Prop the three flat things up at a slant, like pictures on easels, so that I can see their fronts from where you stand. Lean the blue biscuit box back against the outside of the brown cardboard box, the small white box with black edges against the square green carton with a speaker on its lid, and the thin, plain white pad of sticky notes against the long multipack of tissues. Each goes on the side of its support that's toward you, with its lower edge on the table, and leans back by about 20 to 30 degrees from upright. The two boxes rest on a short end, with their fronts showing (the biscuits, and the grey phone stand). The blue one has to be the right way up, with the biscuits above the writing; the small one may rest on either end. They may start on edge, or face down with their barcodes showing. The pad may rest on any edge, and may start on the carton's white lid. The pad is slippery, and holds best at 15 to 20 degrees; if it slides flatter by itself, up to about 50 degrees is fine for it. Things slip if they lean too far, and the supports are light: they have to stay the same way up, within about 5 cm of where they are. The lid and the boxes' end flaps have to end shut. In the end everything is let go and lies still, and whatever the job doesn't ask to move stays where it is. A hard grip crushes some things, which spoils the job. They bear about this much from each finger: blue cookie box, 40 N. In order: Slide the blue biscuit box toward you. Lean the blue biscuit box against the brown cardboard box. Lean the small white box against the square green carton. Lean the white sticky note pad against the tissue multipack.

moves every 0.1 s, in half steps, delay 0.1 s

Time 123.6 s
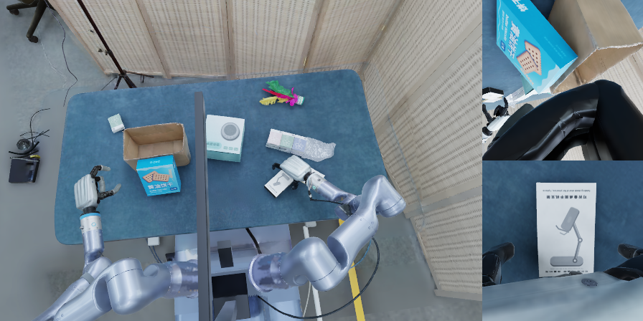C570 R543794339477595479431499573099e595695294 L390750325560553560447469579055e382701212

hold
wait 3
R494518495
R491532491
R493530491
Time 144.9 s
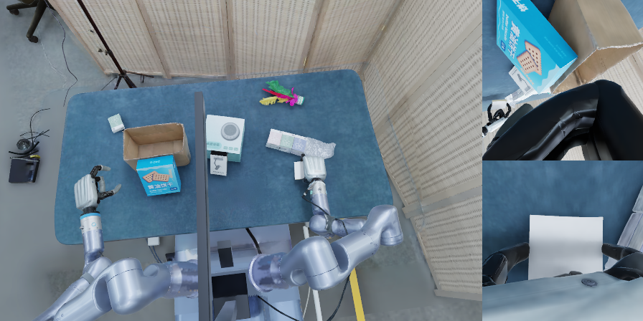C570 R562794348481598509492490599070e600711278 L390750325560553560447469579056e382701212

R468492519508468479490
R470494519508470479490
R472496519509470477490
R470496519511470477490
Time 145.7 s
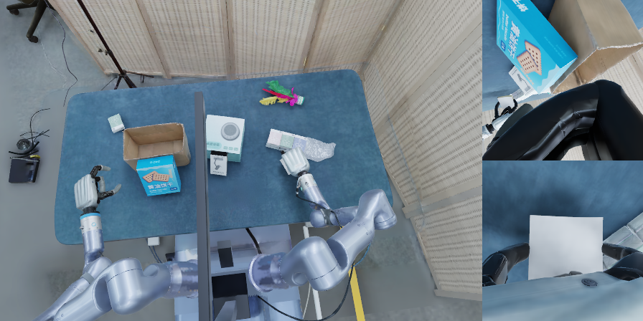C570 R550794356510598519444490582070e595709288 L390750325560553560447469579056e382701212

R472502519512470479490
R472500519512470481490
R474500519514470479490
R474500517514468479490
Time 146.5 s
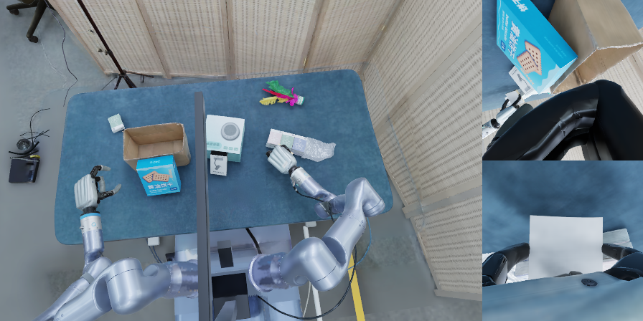C570 R541795363523587543414497552070e588709296 L390750325560553560447469579056e382701212

R487500509511480491490
R491500509511480493490
R491502511513476491490
R491502507511480491490
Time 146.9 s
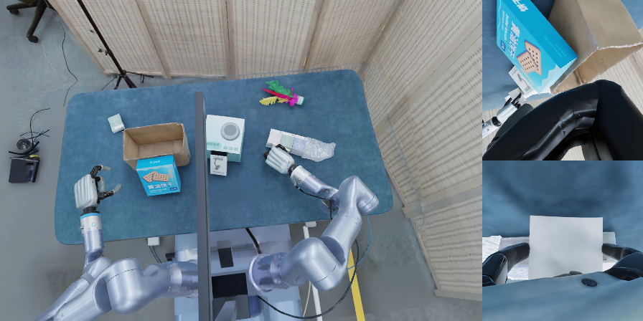C570 R539796365522580556406501535070e584711298 L390750325560553560447469579056e382701212

R491504505511482493490
R493506507511480493490
R493506507513478493490
R493502505508486497490
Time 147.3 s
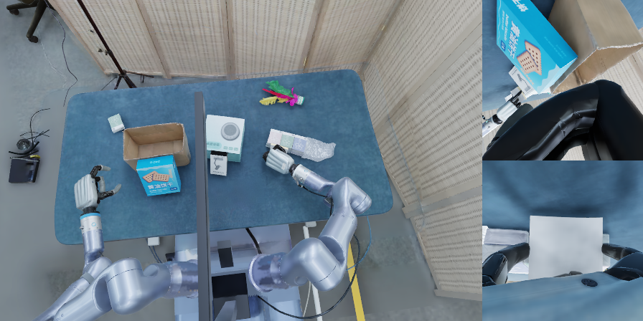C570 R539798367518575564403504523070e581715299 L390750325560553560447469579056e382701212

R494500499
R496498498
R496498498
R496498498
R496498498
hold
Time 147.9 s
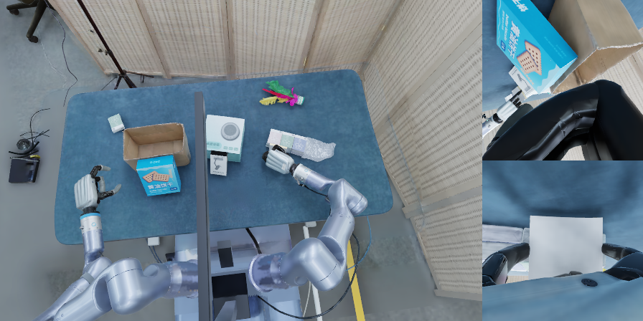C570 R538798367517574565402505521070e580717299 L390750325560553560447469579056e382701212

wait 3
R499500508
R500500516502498502490
R499500512
R499502508
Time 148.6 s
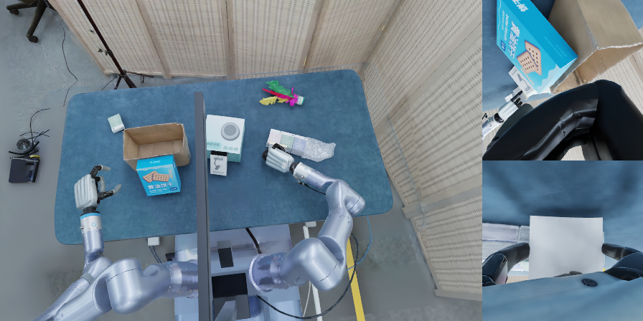C570 R538798369516574566402503520070e579719298 L390750325560553560447469579056e382701212

R499504510502498500490
R501500510
R499502508
R499504510502500502490
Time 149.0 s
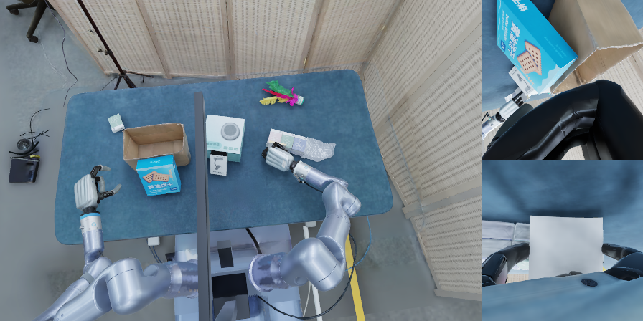C570 R538798371515573567402503519070e576722297 L390750325560553560447469579056e382701212

R499506506
R500508502
R500506502
hold
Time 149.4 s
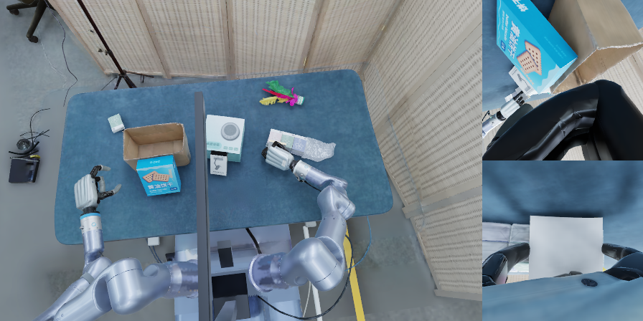C570 R537799372514572568402502519070e574726296 L390750325560553560447469579056e382701212

hold
hold
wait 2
R502504498
R502504498498500500526
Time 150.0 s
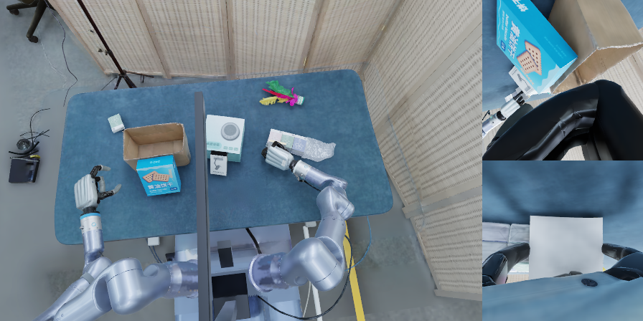C570 R537799372514572568402501519070e573726296 L390750325560553560447469579056e382701212

R500504498498500498526
R500504500500500498518
R500496504502500500506
hold
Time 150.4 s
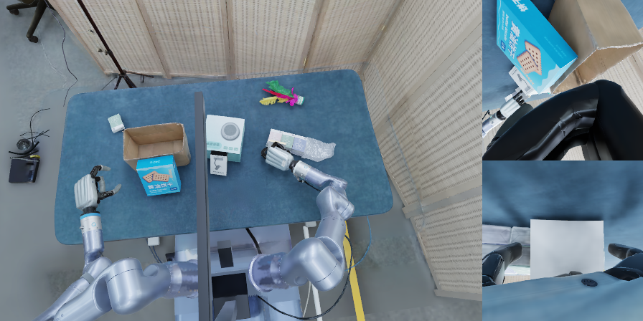C570 R537800372515572567402502519084e573726296 L390750325560553560447469579056e382701212

hold
hold
R500484486
R499470472
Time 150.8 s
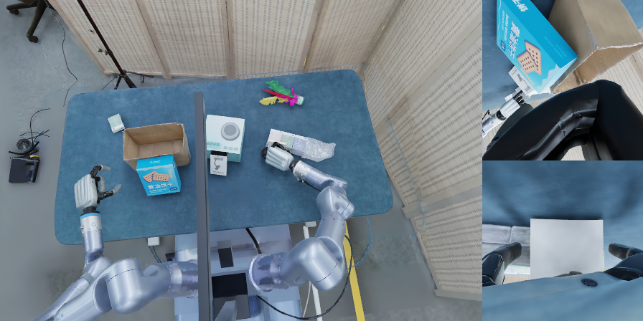C570 R537799370515572568402503518084e576722296 L390750325560553560447469579057e382701212

R505452456
R512442445
R527438437
R539438434
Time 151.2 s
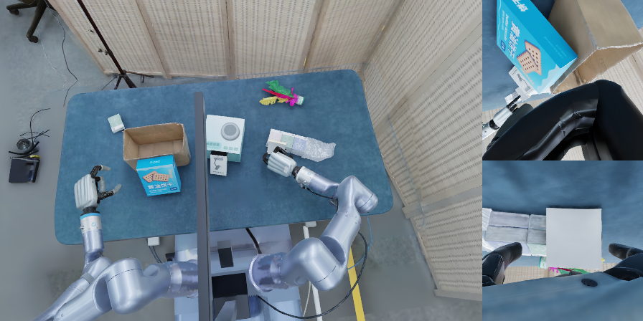C570 R539789361515572568402503518084e586708298 L390750325560553560447469579057e382701212

R550440433
R555444434
R546460451
R529476471
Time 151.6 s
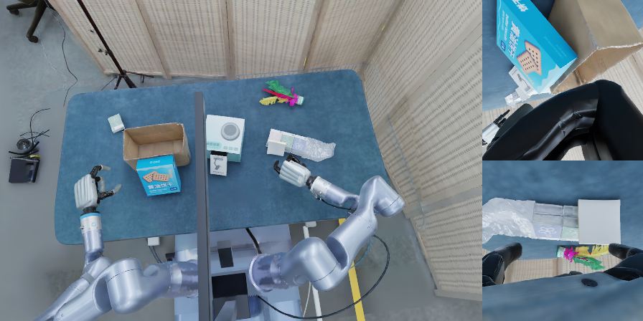C570 R550776347515572567402502519084e596695293 L390750325560553560447469579057e382701212

R520484480
R518488484
R513492487
R509492489
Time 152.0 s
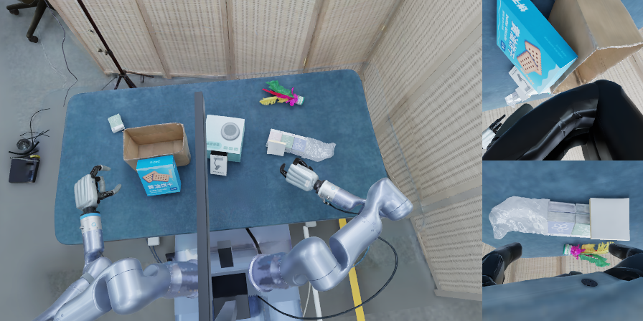C570 R554774344515572568402502519085e598692291 L390750325560553560447469579057e382701212

R507494489
R509494489
R509492491
R509492491
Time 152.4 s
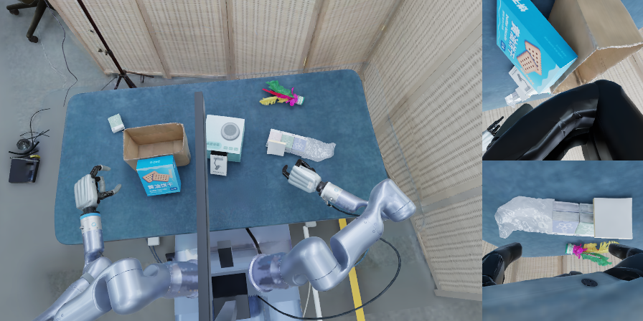C570 R556772343515572568402502519085e599690290 L390750325560553560447469579057e382701212

R505496494
hold
hold
hold
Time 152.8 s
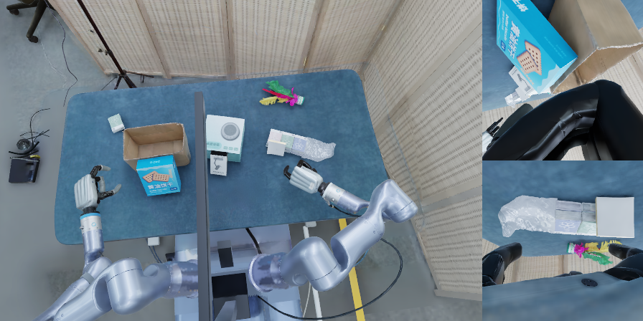C570 R556772342515572568402502519085e599690289 L390750325560553560447469579057e382701212

hold
hold
hold
hold
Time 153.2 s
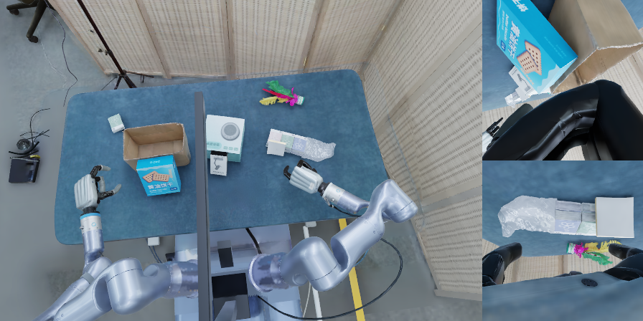C570 R556772342515572568402502519085e599690289 L390750325560553560447469579057e382701212

hold
hold
hold
hold
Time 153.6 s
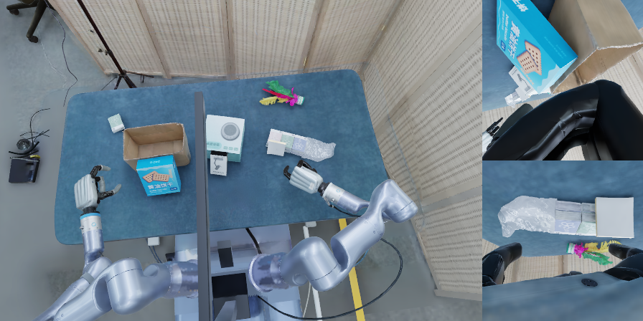C570 R556772342515572568402502519085e599690289 L390750325560553560447469579057e382701212

hold
hold
hold
hold
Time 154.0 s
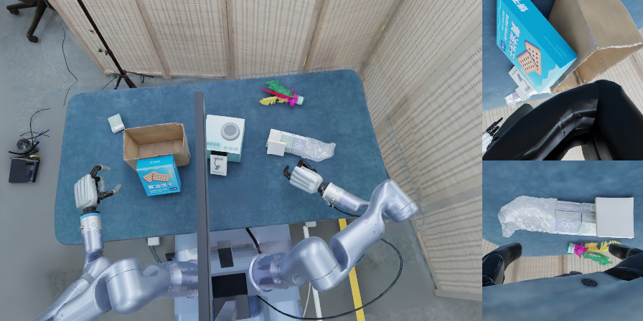C570 R556772342515572568402502519085e599690289 L390750325560553560447469579057e382701212

done
